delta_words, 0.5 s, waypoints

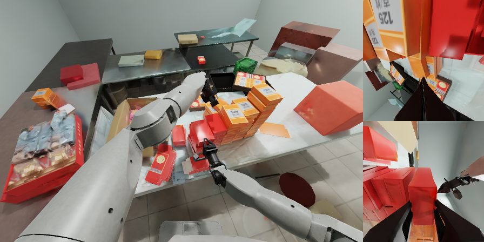R 135 672 392, -25 3 97, 0 -100 3, 38. L 211 580 641, 53 84 11, -82 54 -20, 0. Base. Camera 943, -1 77 63, 100 1 0

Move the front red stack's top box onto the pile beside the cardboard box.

R right 4 up 2 away 1 tipaway 0 close 13 L right 1 up 1 away 2 tipaway 0 B500500500
